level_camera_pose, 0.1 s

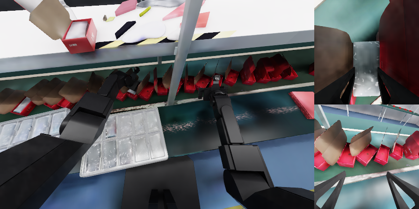R 312 503 394, 13 51 85, 98 -18 -5, 99. L -149 574 471, 22 90 37, 85 0 -53, 50. Base. Camera 639, 0 87 50, 100 0 0
R578626349513551585598482495099 L463644368522590537585500447050 B500500500

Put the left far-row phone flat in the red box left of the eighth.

L463644368522590537585500447038
